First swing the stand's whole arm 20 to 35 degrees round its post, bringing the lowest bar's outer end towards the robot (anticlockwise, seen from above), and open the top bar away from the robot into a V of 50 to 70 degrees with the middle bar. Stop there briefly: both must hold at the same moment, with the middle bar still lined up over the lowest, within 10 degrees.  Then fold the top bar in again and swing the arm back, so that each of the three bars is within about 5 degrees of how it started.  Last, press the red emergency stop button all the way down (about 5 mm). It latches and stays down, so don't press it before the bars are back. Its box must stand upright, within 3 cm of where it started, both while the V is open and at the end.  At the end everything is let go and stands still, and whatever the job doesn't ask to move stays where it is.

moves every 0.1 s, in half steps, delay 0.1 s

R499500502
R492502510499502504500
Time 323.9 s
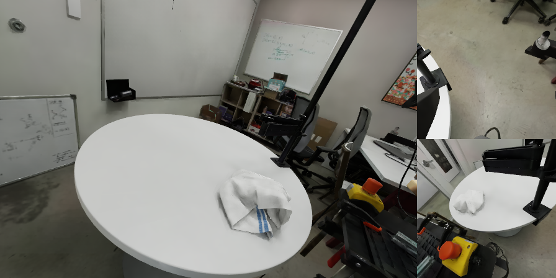C524 R661492376516565574598498480087

R484502518499504513500
R473504527496504519500
R463506535495504524500
R452508542494506526500
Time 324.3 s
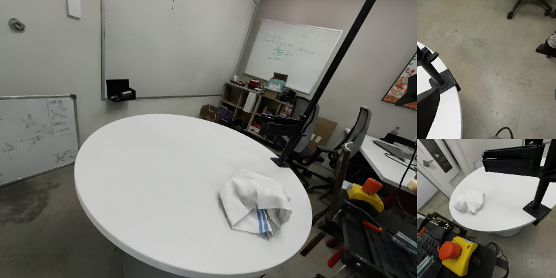C524 R656493381511568572597508477087

R445512546493510530500
R436516550489512533500
R426520552488514536500
R418524552485514534500
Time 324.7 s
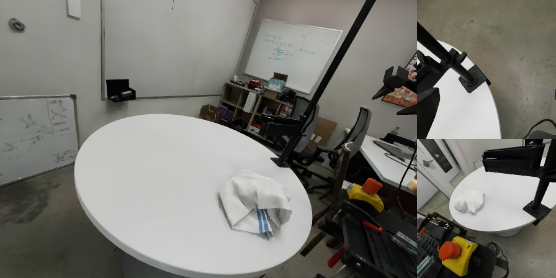C524 R644496391501574567591527468087

R409528550484516535500
R402534548482518535500
R397540543481520533500
R393544535479520532500
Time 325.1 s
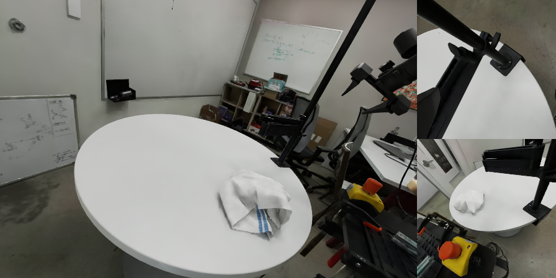C524 R624503401491581558578542453087

R390548528478520528500
R390548522477520526500
R393552515479520523500
R397552508478520522500
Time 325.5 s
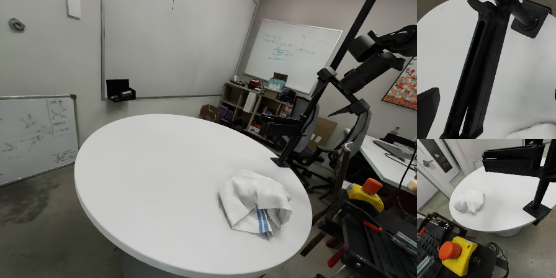C524 R603513405484587547561546436087

R402552503479520517500
R411550496481520515500
R420544492484516512500
R434540491485514508500
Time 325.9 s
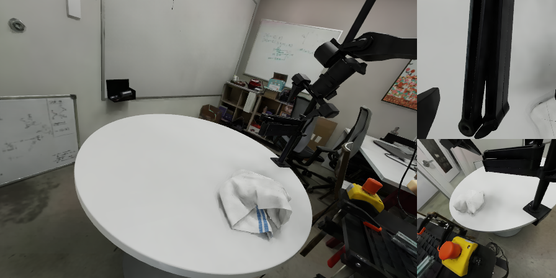C524 R584523405481591538547542422087

R446530490489512507500
R461522493491510506500
R476514495495506503500
R491504498
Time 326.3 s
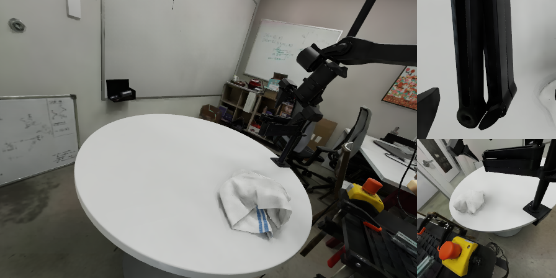C524 R577528403481592533540539417087

hold
hold
hold
hold
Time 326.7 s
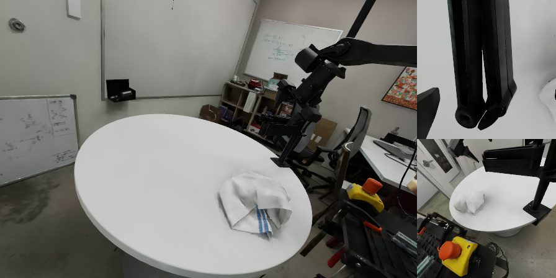C524 R576528403481592533540538417087

hold
R499510506
R501518512
R502524516500500498500
R504528516
R503528514
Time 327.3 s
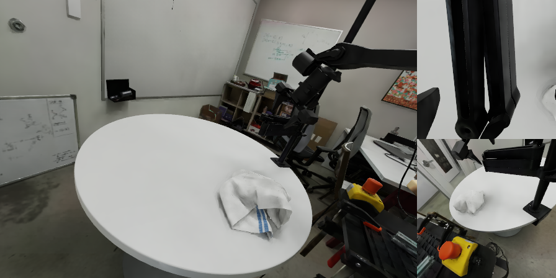C524 R576532406481592533540538417087

R503528514
R505528505495498495493
R507528494492496494493
R506520492493496496500
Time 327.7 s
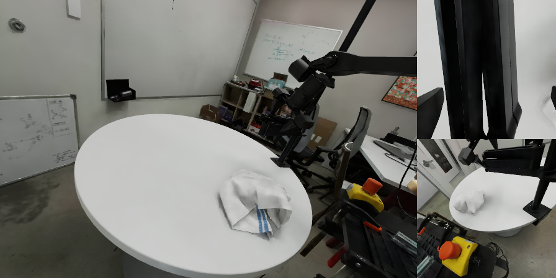C524 R578537407483593531542536417079

R511512485492492494496
R515504478491486490494
R518504473489484488500
R522502470489484488493
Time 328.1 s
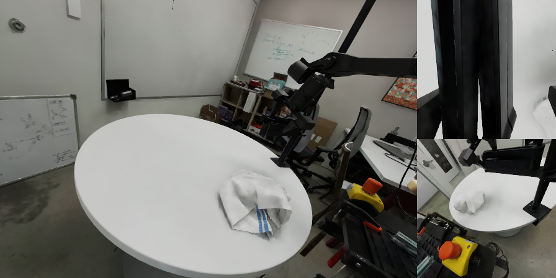C524 R579537405484595528549532419076

R521502468489484488493
R524502470489484488500
R526504469487484489496
R524504470487482489492
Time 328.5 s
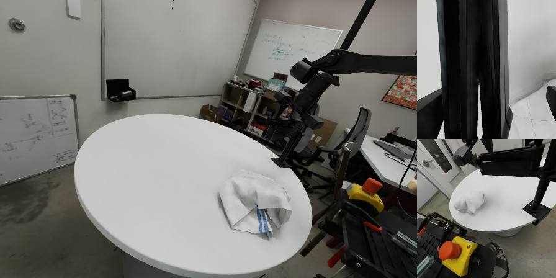C524 R583537401488597522560525424067

R526504471487482489500
R528504473489484490493
R528504471488482491493
R528504473488482491500
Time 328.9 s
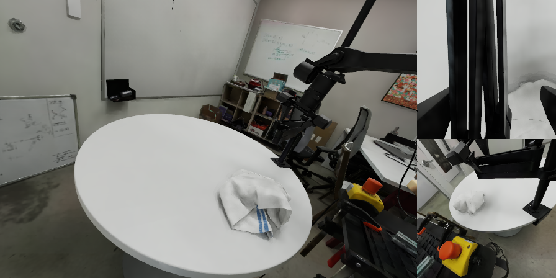C524 R587536397491598516570518430060

R531508474491482490494
R531508474494482493491
R531508476496482493500
R531510476494482493495
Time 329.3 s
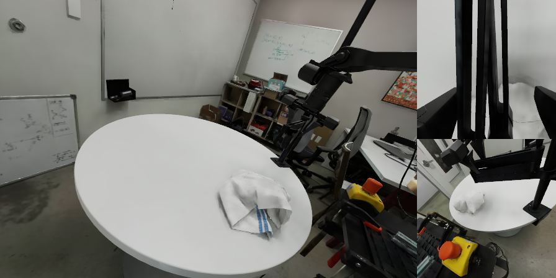C524 R591536394492599513578514439057

R531508476497482495494
R518504490495494497495
R501494506495506497500
R494492510493510497500
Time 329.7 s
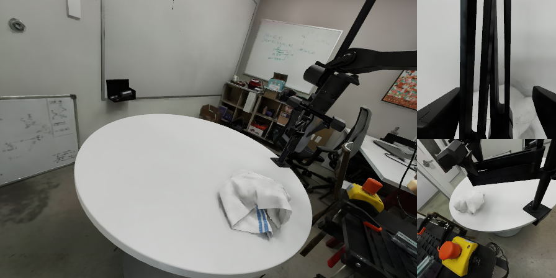C524 R593535392493599511582512444047

R493494512500508498486
R484496518507504503483
R482496519507502503495
R484496520507510504500
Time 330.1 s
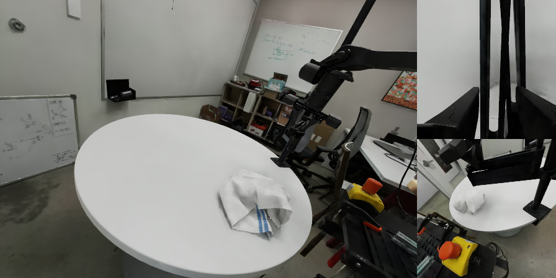C524 R592534395494599512580512441034

R478496520508516508500
R478498520509518510500
R480500519508518508500
R477500524509520510500
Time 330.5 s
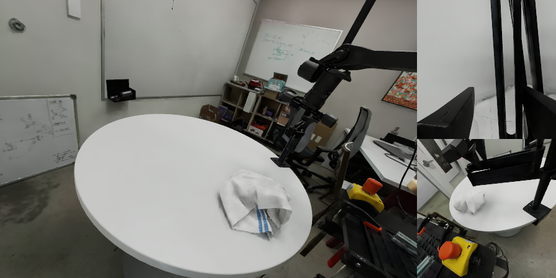C524 R588534398491598518572519433034

R477500524509520512500
R477502526509520512500
R478504528509520512500
R480506527507518511500
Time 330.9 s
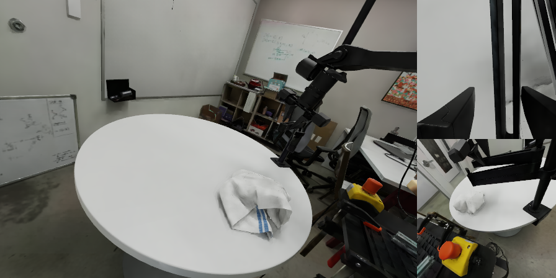C524 R584533403486596525560528425034

R484508526507518511500
R484506528507518513500
R484506528507518513500
R486506528507518511500
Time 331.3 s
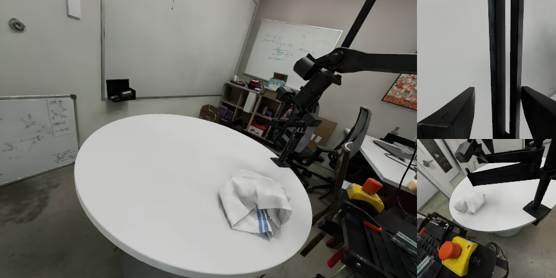C524 R581534408482593532547537420033

R486506528507516511500
R487506530507516513500
R488506529507514513500
R490508529507514513500
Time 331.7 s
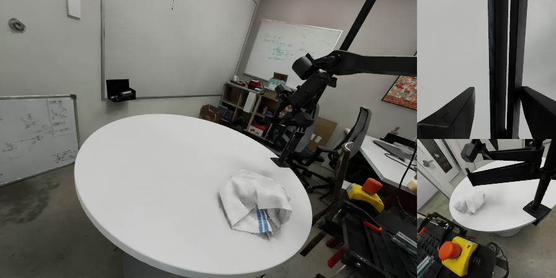C524 R578533413479589539535545417033

R490508529507514511500
R493508530507516511500
R495506532505514511500
R495508530505512511500
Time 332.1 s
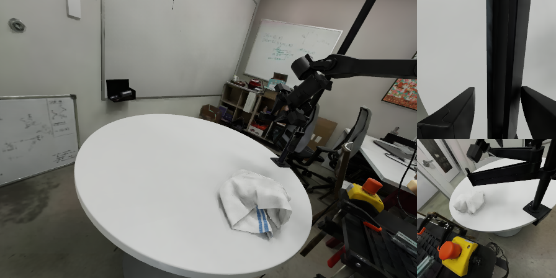C524 R576533419476585546523551417033

R498508519504508507500
R500510518503508505500
R498510519504508507500
R501504520504508509500
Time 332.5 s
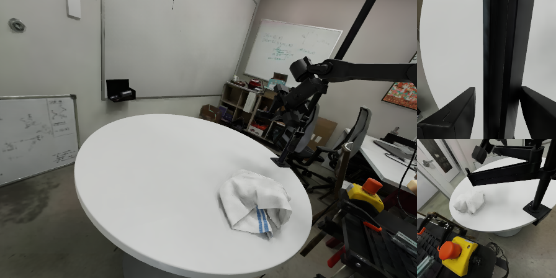C524 R576535423474583549516554417033

R499498521506508507500
R500500516505506505500
R500498516505506505505
R502498516503504505505
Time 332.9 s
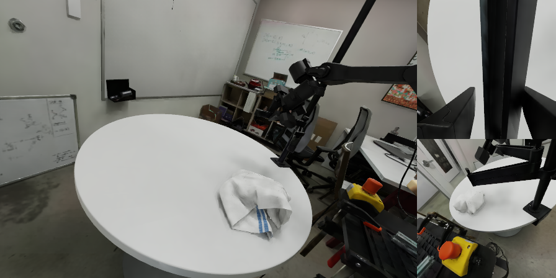C524 R575535426473580553510557418036

R502498516503506505500
R502498516503506505500
R502496516505504505500
R501498514505504505500
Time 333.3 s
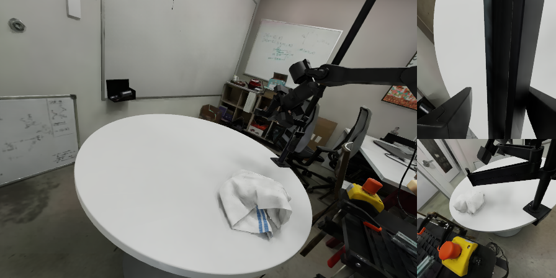C524 R575535428472579555506558419038

R503498514505504505500
R503496514503504503500
R503498514503504503500
R505496513503504505500
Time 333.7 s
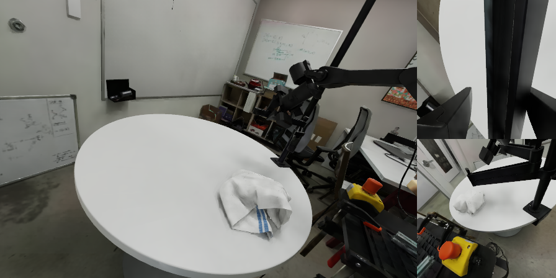C524 R575536430471577556503560420038

R505498513505506505500
R503496512505506503500
R503494514505504503500
R506496515503504503500
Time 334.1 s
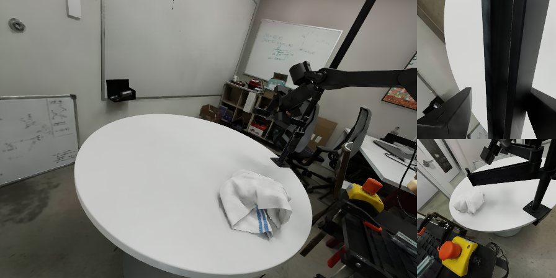C524 R575536431471575559499561421038

R507498513
R506496509
R505494505
R505498505
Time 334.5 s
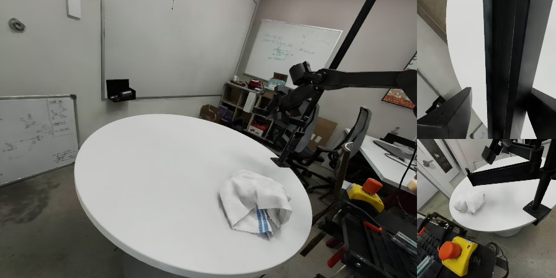C524 R575536432470575559498561421038

R503496503
R503494505
R505494505
R505496505
R505496505
R505496505
R505498505
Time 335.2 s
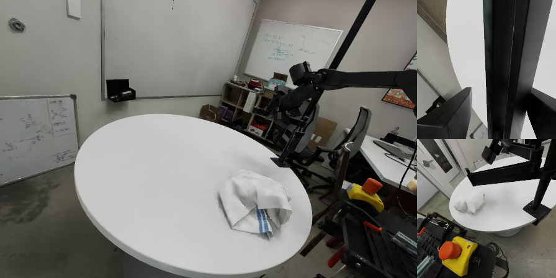C524 R575536432470575559498561421038

R505496505
R505496505
R505498505
R505496505
R505496505
R504498493499500496500
R501498479494496493500
R502498475492496492500
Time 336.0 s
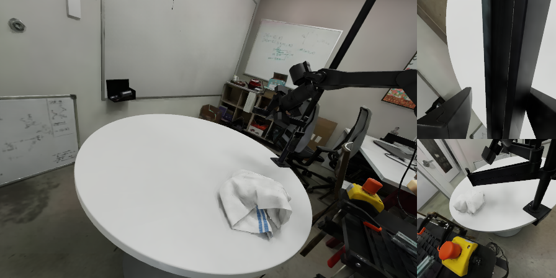C524 R576535431472576559499561421038

R497500470492492492500
R497500470493490489500
R499502469493488489500
R500504467491488488500
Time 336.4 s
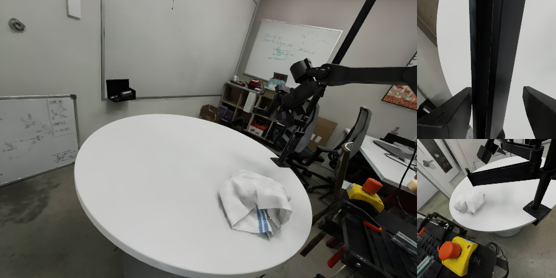C524 R576534427474580554507558419038

R500504465491488488500
R502506465491486488500
R504506464489486486500
R504506466489484486500
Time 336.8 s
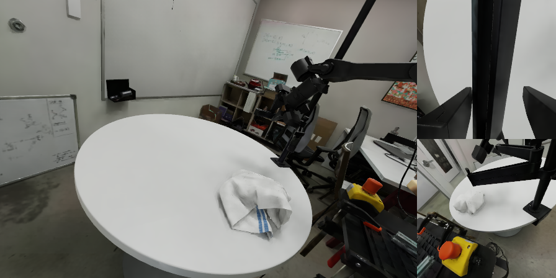C524 R577534421476584548518553417038

R504506464489484486500
R506506466491484488500
R508508465491484488500
R508506465491484488500
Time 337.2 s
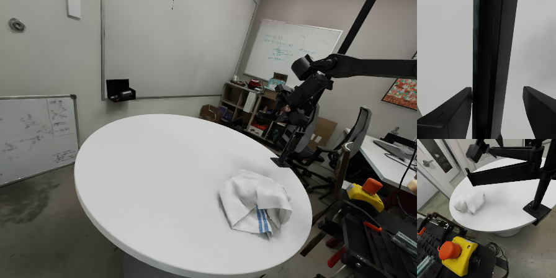C524 R578534415479588542531546417038

R510504465490482486494
R510508465489482486494
R511506467489482486500
R513510466489482486500
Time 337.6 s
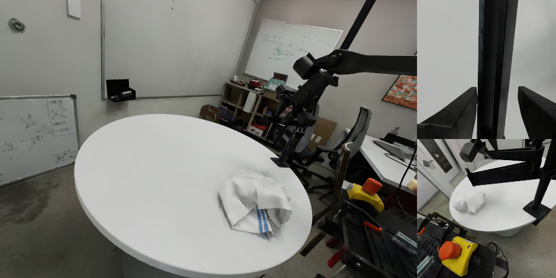C524 R581533410482592535544539419035

R515508468489482488500
R515510468489482486500
R517508469489480488500
R519508469489480488500
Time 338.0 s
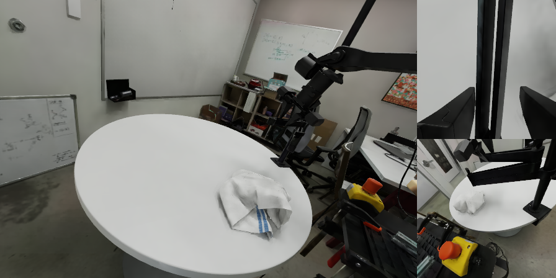C524 R584533405486595529557531424033

R517506469489482488500
R520506471487482489500
R522510472487480489500
R522508472487478489500
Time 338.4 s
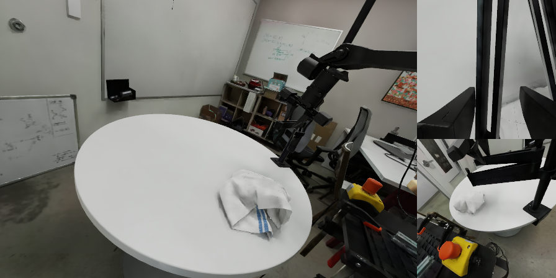C524 R587533400489597521568523430033

R525512474487480489500
R525512474487480489500
R525514474488480491500
R525512474488480491500
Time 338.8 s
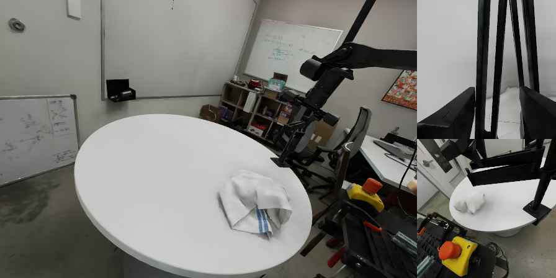C524 R591532396492599515578515440033

R508522482490484492524
R489528490495486495524
R481526498498490499511
R482514510502498501500
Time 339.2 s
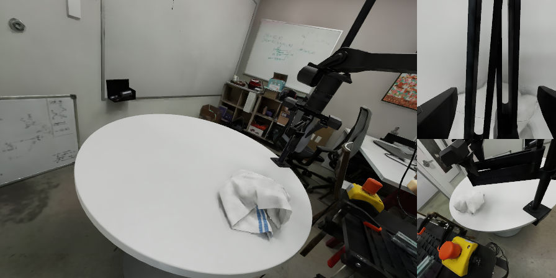C524 R591537393496600508584508447056

R482514512503506503500
R484514512503508503500
R482506512505512505500
R477502518508514506500
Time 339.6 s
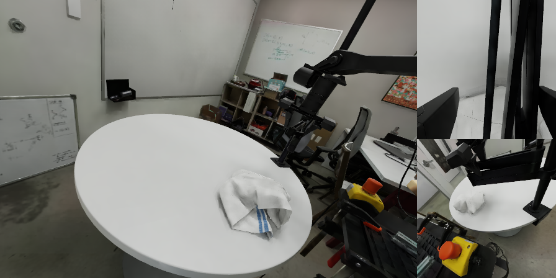C524 R590539395496599511582510443057

R474500521508516508500
R469500524509516512500
R467498526511516514500
R469500526511516512500
